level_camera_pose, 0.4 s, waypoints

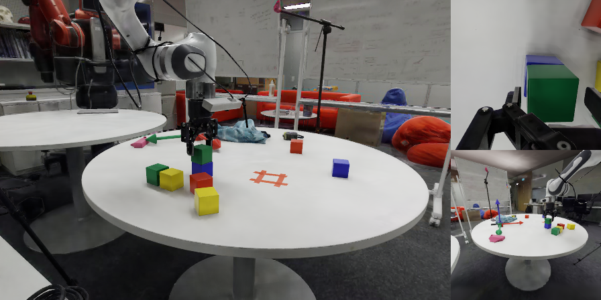R -77 250 828, -2 100 -2, -65 -3 -76, 76. Camera 333, 0 28 96, 100 -1 0
R481563457498600498435497424076

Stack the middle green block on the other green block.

R482564458500600500436500423018
